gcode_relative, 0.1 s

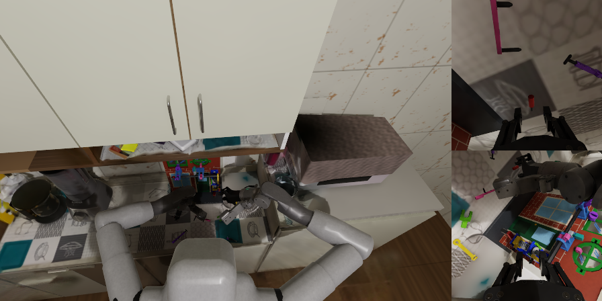R 430 -41 287, 37 62 -70, 38 58 72, 24. L 447 194 45, 6 25 -97, -96 27 1, 33. Camera -78 -32 1231, 63 -2 -77, -1 -100 2

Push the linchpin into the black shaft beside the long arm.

T1 G91 G1 X0.0 Y0.0 Z0.0 A0.0 B0.0 C0.0 S23.7
T2 G91 G1 X0.9 Y4.0 Z-4.8 A-0.8 B-0.5 C0.1 S34.1
